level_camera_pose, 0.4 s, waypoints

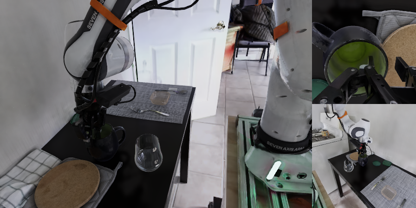R -217 439 485, -6 98 -20, -30 -21 -93, 40. Camera 542, -3 54 84, 100 5 0
R446610371494598480470479407040

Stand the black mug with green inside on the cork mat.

R445610371494598480470479407000
